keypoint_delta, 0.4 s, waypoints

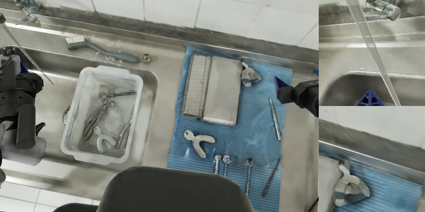R 346 619 263, -14 62 77, 98 0 18, 103. L -387 679 327, -25 36 90, 93 33 13, 0. Camera 935, 0 96 28, 100 0 0

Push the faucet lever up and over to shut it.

L538540555438464491443461480
